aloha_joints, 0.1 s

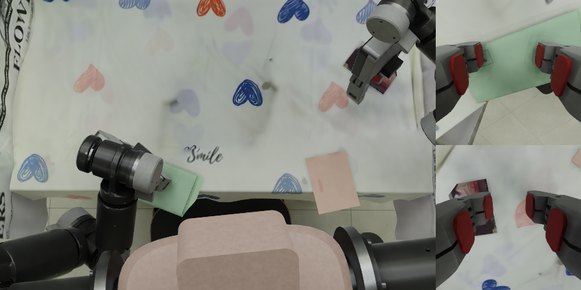R joints -34 80 -141 77 50 -116 10, 405 -380 63, -13 -8 -99, -60 80 2, 58. L joints -101 -122 -55 111 -156 130 22, 269 164 22, 9 -9 -99, -75 -67 -1, 90. Camera 81 16 1173, 19 -2 -98, -11 -99 0
[-1.765, -2.132, -0.968, 1.941, -2.725, 2.268, 0.379, 0.85, -0.591, 1.397, -2.461, 1.343, 0.880, -2.030, 0.180, 0.55]

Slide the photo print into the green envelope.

[-1.765, -2.132, -0.968, 1.941, -2.725, 2.268, 0.379, 0.84, -0.576, 1.397, -2.462, 1.302, 0.869, -2.007, 0.132, 0.54]
